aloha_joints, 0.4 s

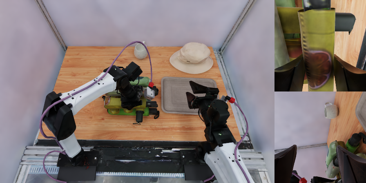R joints 7 26 16 -1 4 90, 275 -253 218, 98 4 -18, -18 -2 -98, 71. L joints -44 103 88 -63 17 47, 241 39 135, -7 -35 -93, -100 5 5, 45. Camera -110 -2 859, 51 1 -86, -1 -100 -2
[-0.765, 1.796, 1.534, -1.104, 0.298, 0.820, 0.51, 0.123, 0.452, 0.288, -0.009, 0.077, 1.578, 0.81]

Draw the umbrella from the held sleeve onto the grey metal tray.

[-0.869, 1.912, 2.026, -1.326, 0.167, 0.554, 0.28, 0.612, 0.590, 0.334, 0.088, 0.622, 1.676, 0.80]
